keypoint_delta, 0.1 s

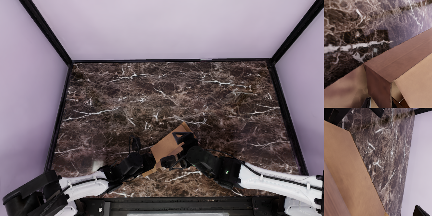R 53 754 197, -55 56 62, -15 -79 59, 86. L -39 868 157, 63 65 42, 65 -74 17, 15. Camera 908, -1 91 42, 100 1 0

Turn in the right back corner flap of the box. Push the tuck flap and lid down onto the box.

R500500500501503497499496502 L487492491496504500501497501
